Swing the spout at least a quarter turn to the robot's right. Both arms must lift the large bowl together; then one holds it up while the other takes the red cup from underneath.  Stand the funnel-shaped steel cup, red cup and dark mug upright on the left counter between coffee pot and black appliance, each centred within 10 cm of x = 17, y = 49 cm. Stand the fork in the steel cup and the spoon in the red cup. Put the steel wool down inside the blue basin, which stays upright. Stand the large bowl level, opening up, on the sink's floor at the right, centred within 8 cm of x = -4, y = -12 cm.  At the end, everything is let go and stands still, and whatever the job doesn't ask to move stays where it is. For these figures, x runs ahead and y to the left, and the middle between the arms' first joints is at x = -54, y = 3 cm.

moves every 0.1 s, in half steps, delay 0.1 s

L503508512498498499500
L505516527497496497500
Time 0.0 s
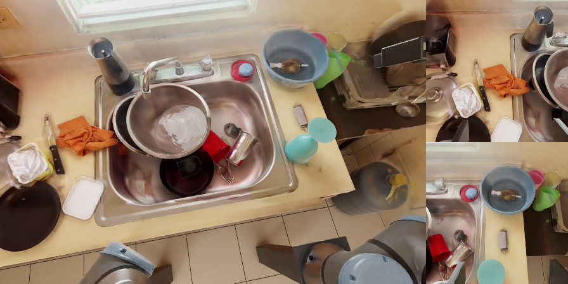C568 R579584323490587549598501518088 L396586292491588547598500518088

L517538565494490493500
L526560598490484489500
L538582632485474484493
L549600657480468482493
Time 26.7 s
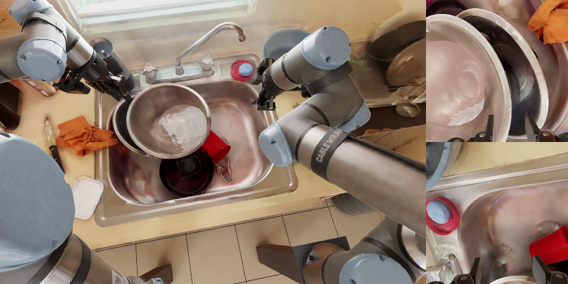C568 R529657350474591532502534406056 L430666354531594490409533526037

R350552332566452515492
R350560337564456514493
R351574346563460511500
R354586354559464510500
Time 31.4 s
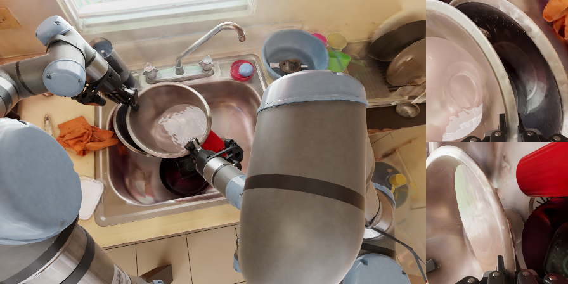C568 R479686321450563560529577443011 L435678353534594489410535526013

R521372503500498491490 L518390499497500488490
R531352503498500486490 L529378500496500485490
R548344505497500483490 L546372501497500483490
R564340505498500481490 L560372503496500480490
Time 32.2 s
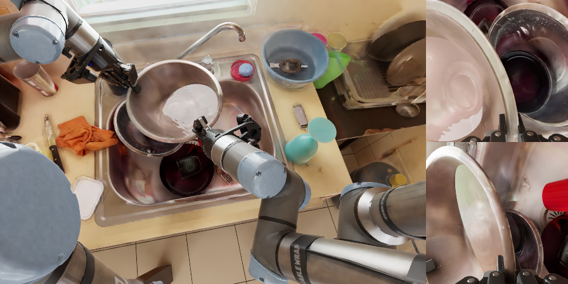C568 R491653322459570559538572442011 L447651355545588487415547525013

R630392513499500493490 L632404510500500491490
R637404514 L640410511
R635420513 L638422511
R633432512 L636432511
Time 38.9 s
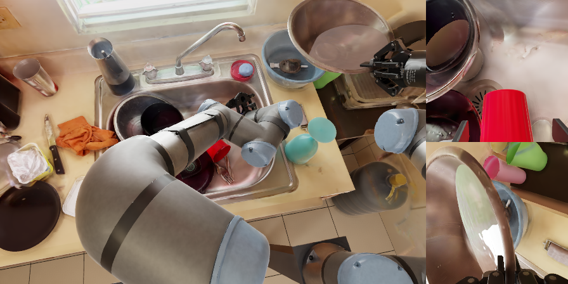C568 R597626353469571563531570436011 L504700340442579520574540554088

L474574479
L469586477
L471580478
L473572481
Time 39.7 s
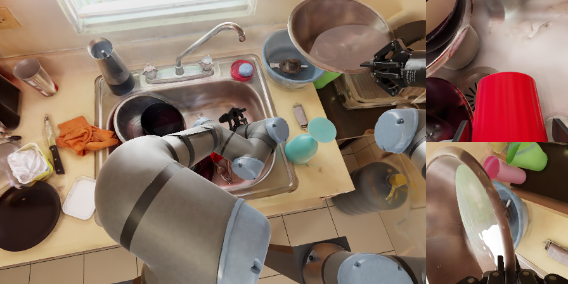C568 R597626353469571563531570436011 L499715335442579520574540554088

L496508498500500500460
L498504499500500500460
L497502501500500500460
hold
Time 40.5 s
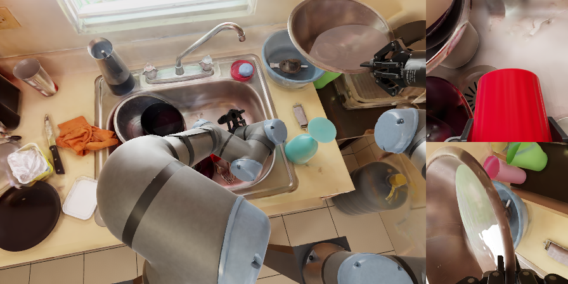C568 R597626353469571563531570436011 L498716335442579520574540554076

L511466509
L519444515
L529420524
L536404527
L533410524
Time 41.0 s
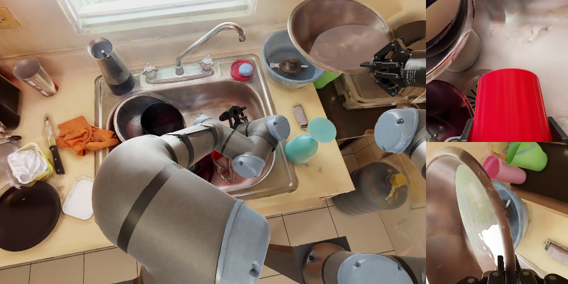C568 R597626353469571563531570436011 L499711337442579519574541554076

L529422522
L522444514
L516464509
L510478507
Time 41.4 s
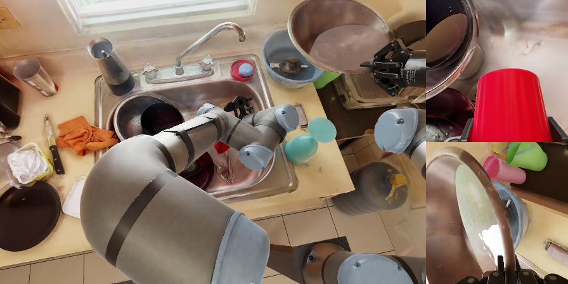C568 R597626353469571563531570436011 L503703339442579519574541554076

L507486503
L505492502
L502496501
hold
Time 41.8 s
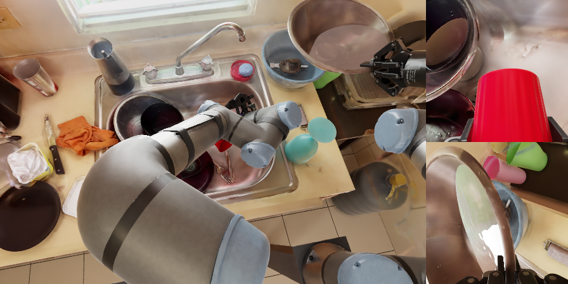C568 R597626353469571563531570436011 L504700340442579520574540554076

hold
hold
hold
L498504499
L498504499
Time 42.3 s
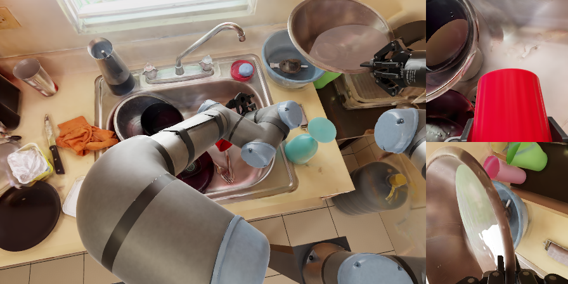C568 R597626353469571563531570436011 L504700340442579520574540554076

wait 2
L495488498
L489474495
L472436489508492497490
L457398484519484493490
L428368480535470485490
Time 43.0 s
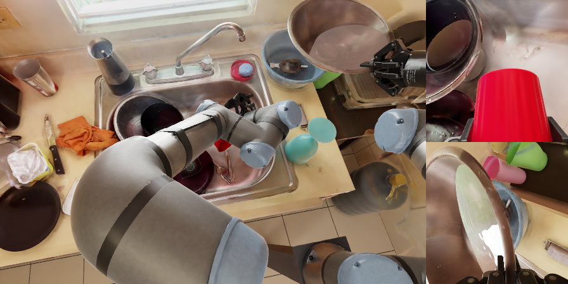C568 R597626353469571563531570436011 L502698339442579520573540555076

L403348476551458479490
L377344476566444471490
L356346478578432463490
L337360482587422454490
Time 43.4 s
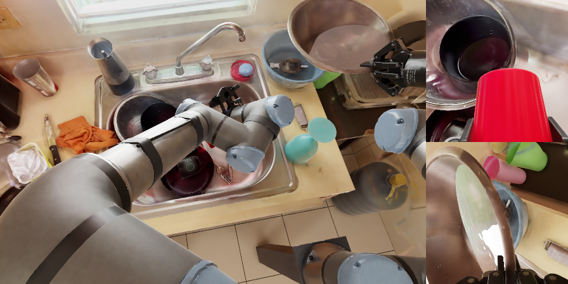C568 R597626353469571563531570436011 L492681337445579526566522572076

L323372487592416448490
L311388495596412439490
L305400503599410433490
L300416514598408426490
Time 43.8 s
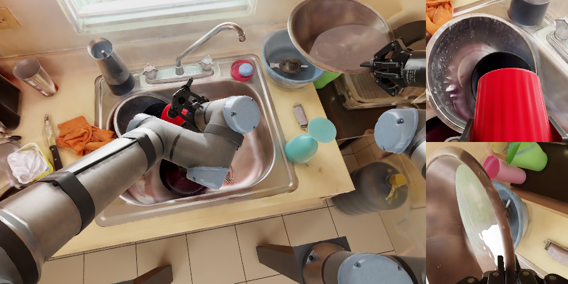C568 R597626353469571563531570436011 L468664335451578539532474591076

L297426521598406420490
L294440531595406414490
L295450540593408408490
L294464551591410403490
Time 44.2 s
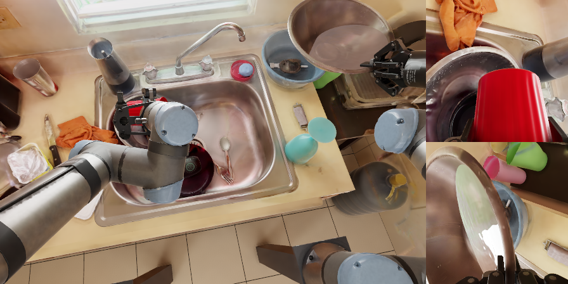C568 R597626353469571563531570436011 L447657338458575551489440579076

L294472562588412399490
L295486573582416397490
L297496583578420393490
L303512594571426394490
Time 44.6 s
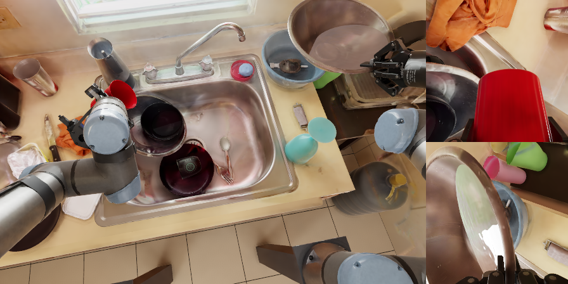C568 R597626353469571563531570436011 L419654347468569565433435536076

L308524603566430394490
L318538614558438397490
L326548625554444402490
L345564631543454416490
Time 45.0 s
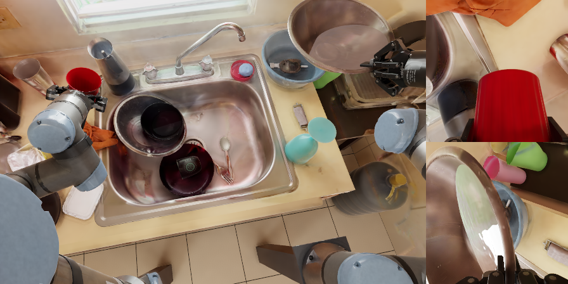C568 R597626353469571563531570436011 L400657358476563574408462502076

L361578634535462428490
L391586622523474449490
L419590606516482465490
L445582576509490480490
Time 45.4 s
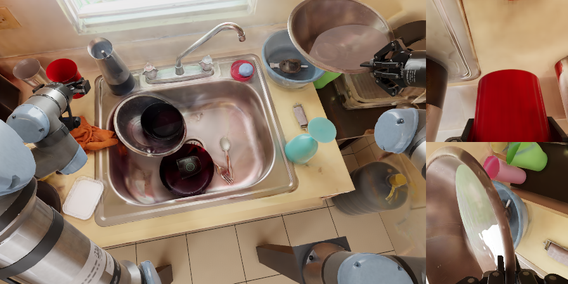C568 R597626353469571563531570436011 L383666373482557580402493482076

L468570551505494489490
L481550531502498495490
L490534517
L495520511
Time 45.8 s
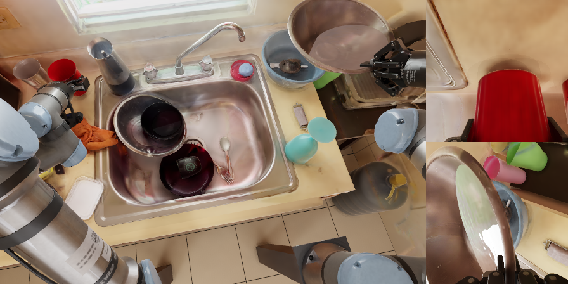C568 R597626353469571563531570436011 L378675380483556581402500479076

L498510505
L498504504
hold
hold
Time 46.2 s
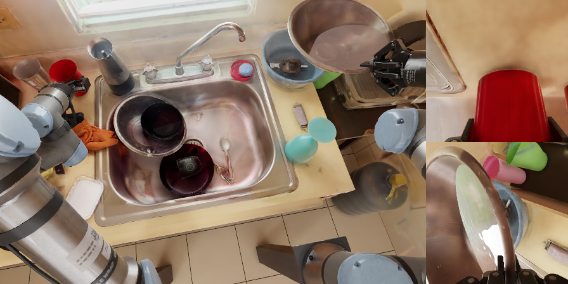C568 R597626353469571563531570436011 L378676381483556581402500479076

hold
L499502502500500500514
L499502502500500500512
L499502502500500500512
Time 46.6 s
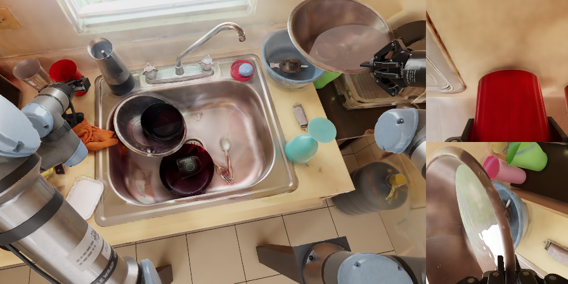C568 R597626353469571563531570436011 L378676381483556581402500479076

L500502500500500500512
L501498494500500500510
L501490487
L508474464
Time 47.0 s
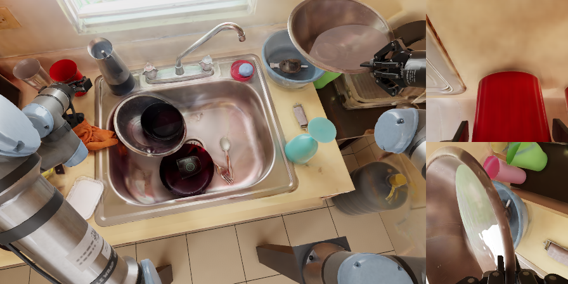C568 R597626353469571563531570436011 L378677381483556581402500479088

L515456443
L537438416496506509500
L555424393491512516500
L590422381481526533500
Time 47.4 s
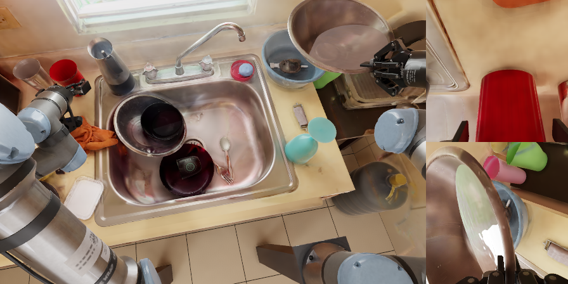C568 R597626353469571563531570436011 L380673375483556581402499480088

L619424374473538545500
L649434377464552558500
L671444381458562567500
L686458387453572573495
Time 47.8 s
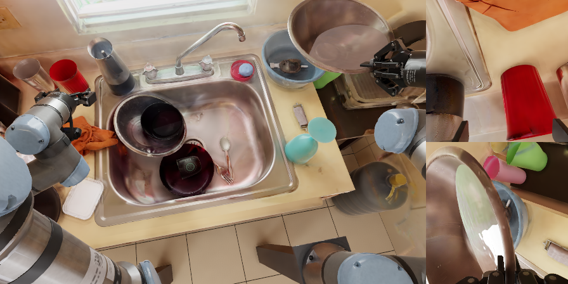C568 R597626353469571563531570436011 L392664361484562577402482495088

L695470391451582579495
L701482398447592581485
L705492403446598583485
L709502409445608581479
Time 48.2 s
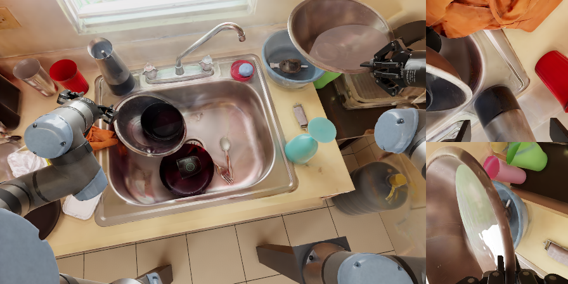C568 R597626353469571563531570436011 L415660348487572568417455531083

L709510413444614580480
L711522419443620575478
L710528425445626572480
L711540429448630566479
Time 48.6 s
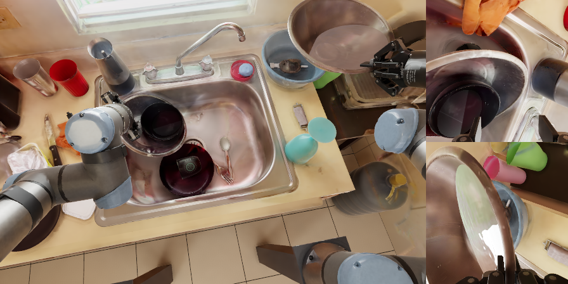C568 R597626353469571563531570436011 L440662338490583555459446574063

L709550433448632560480
L708564439449634554479
L704576444452636548481
L701588451452634542483
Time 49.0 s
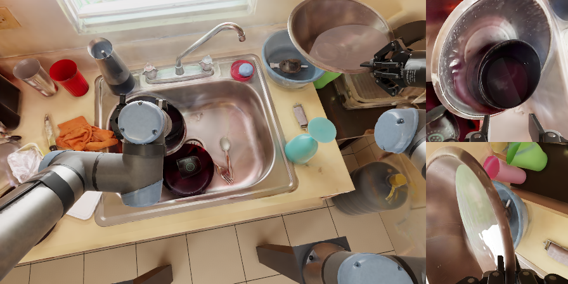C568 R597626353469571563531570436011 L469669329493592538525465590043

L695600453455634536485
L688614459458628529492
L682628462461624524494
L669642467464616516500
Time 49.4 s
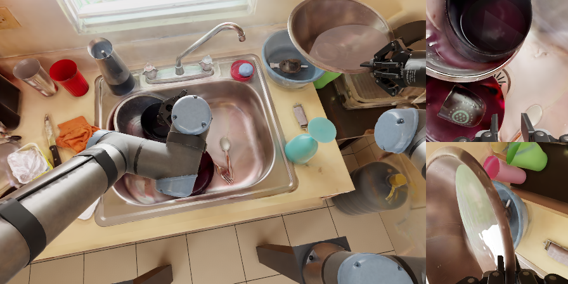C568 R597626353469571563531570436011 L492681324496597522573487567027

L657656471466610511500
L630654476473592507500
L606652480476578504500
L575622486483554503500
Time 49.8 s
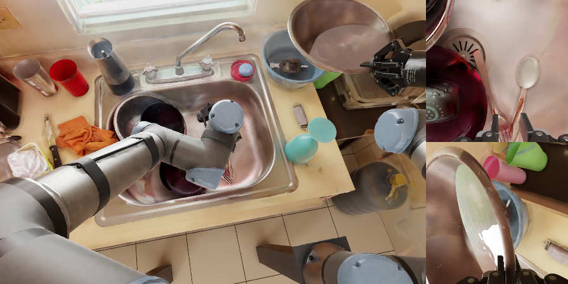C568 R597626353469571563531570436011 L509700321498599510595498531027

L550594492490536502500
L530560496496522500500
L516534499498512499500
L509518500498506499500
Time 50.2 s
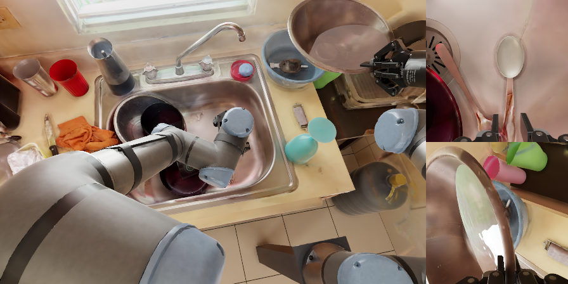C568 R597626353469571563531570436011 L514710320499600506599500517027

L506508501
L504502502
hold
hold
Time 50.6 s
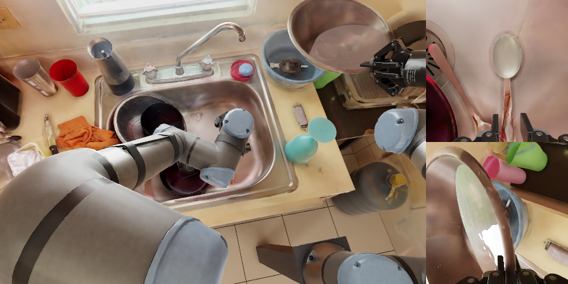C568 R597626353469571563531570436011 L515712320499600505599500515027

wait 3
L501506498
L501514498
L502532496
L501548494
L502558492
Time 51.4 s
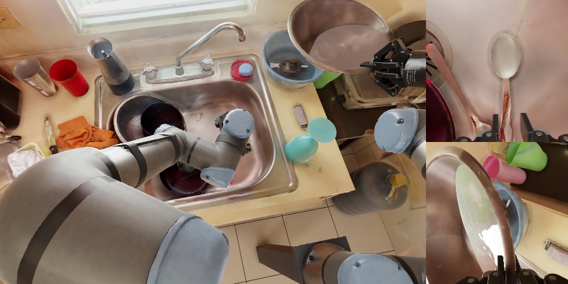C568 R597626353469571563531570436011 L515713320499600505599500515027

L500564491
L501556494
L500546496
L499534497
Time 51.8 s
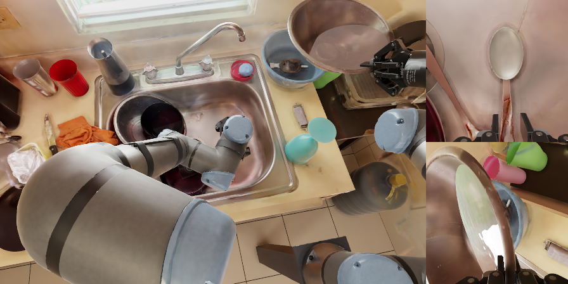C568 R597626353469571563531570436011 L516720319499600505599500515027

L499522497
L499514497
L498508499
L498504499
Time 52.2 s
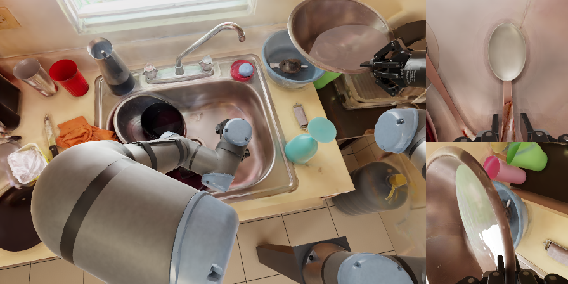C568 R597626353469571563531570436011 L516723319499600505599500515027

hold
L498502499500502500473
L498502499500502500473
L498502499500502500473
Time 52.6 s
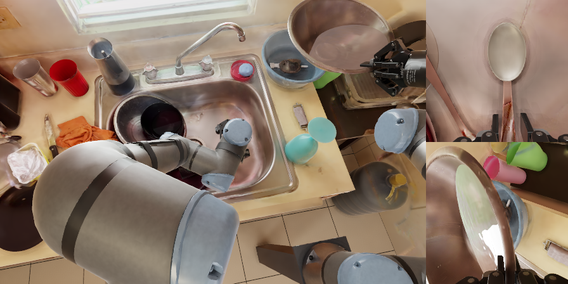C568 R597626353469571563531570436011 L516723319499600505599500515027

hold
L498500499500500500485
L498500499500500500485
L498498499500500500485
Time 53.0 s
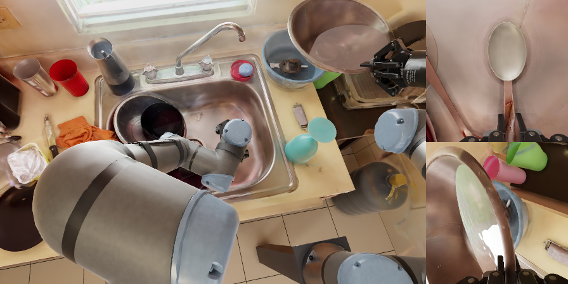C568 R597626353469571563531570436011 L516723319500600506599500514015

L498494499
L498478499
L500464500
L502434501
L502408501
L502392501
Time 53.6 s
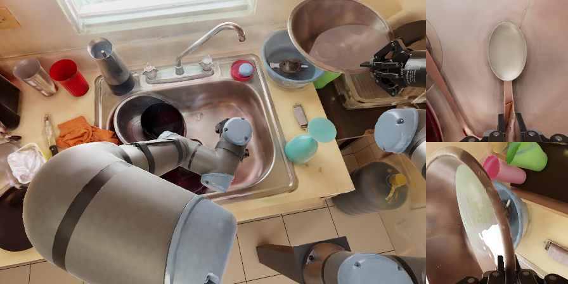C568 R597626353469571563531570436011 L515720319499600505599500514015

L502382501
L502398501
L502414501
L502440501
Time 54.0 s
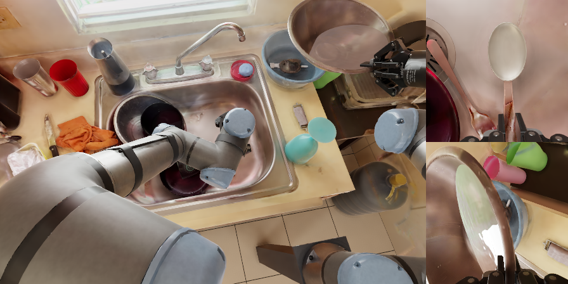C568 R597626353469571563531570436011 L515707319499600505599500514015

L502460501
L503476503
L503486503
L503490503
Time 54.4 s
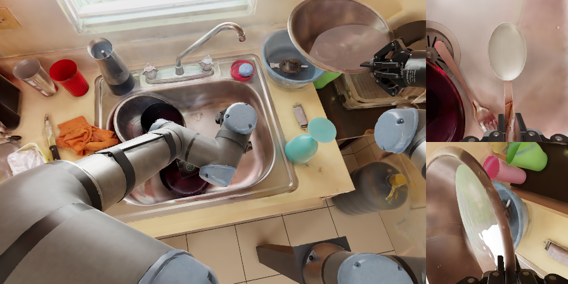C568 R597626353469571563531570436011 L515702319499600505599500514015

L503492503
L503494503
L502496501
hold
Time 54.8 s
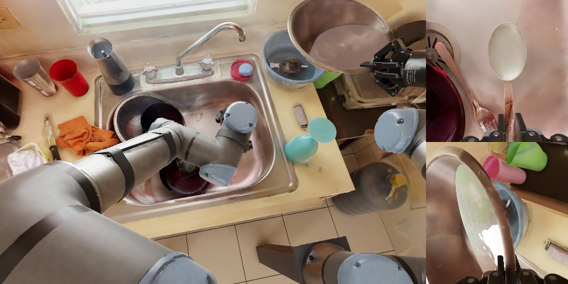C568 R597626353469571563531570436011 L515701319499600505599500514015

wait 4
L495486502502494501490
L489472504504488500490
L469434510511472501490
L449400514515456500490
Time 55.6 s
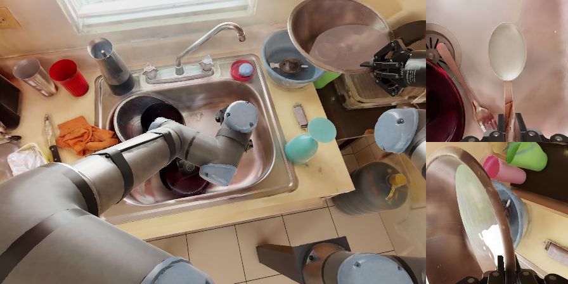C568 R597626353469571563531570436011 L515700319499600507599500516015

L420368521525438498490
L396346525530422496490
L371340531537408491490
L354338534543400489490
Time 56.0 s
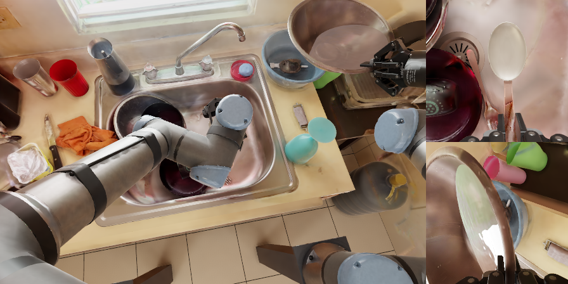C568 R597626353469571563531570436011 L507685322497599515592497538015

L340346541548392482490
L331354543550386477490
L322364548556384469490
L316370552560380461490
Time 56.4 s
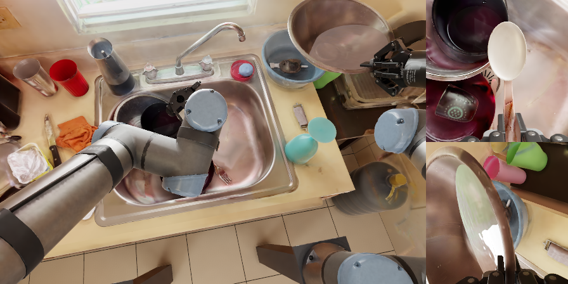C568 R597626353469571563531570436011 L489666327493595532567481572015

L309380558563380454490
L305386560565380449490
L303394566567384440490
L301402569570386433490
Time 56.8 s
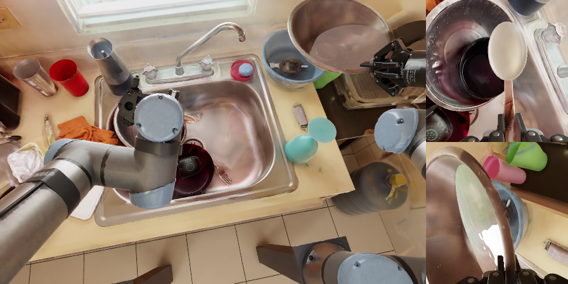C568 R597626353469571563531570436011 L467651334488585551520452585015

L298410575571392427490
L299416579573396421490
L296422585573404417490
L296428589575408413490
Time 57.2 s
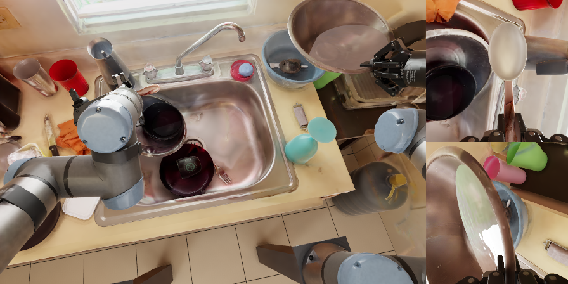C568 R597626353469571563531570436011 L443640343484572568466431564015

L296438596574418411490
L298444599573424408490
L300454606572434410490
L300456611570440409490
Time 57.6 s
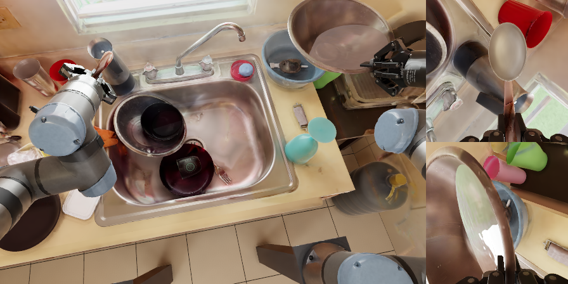C568 R597626353469571563531570436011 L416631357479553582421441518015

L303466619566448414490
L306474625565456415490
L323494623557464425490
L339510622551470433490
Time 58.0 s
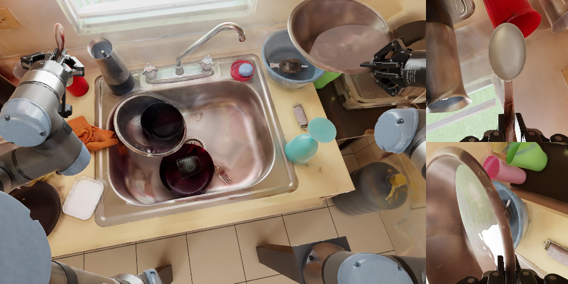C568 R597626353469571563531570436011 L396627369477538590406469489015

L375542599535478448490
L407566578520484461490
L440592549505490474490
L464610530495494482490
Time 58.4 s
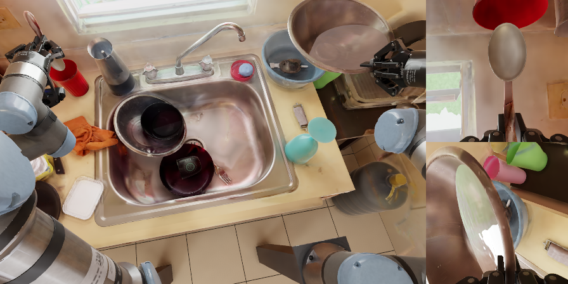C568 R597626353469571563531570436011 L379632383475529593403496475015

L481618513485498489490
L492622503480500491490
L497616497477500492490
L499612493475500493490
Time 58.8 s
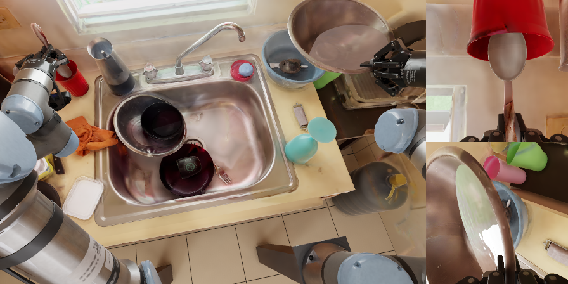C568 R597626353469571563531570436011 L377646384476535590403499475015

L499592493478500494490
L501574494482500496490
L501550494488500497490
L502532496492500498490
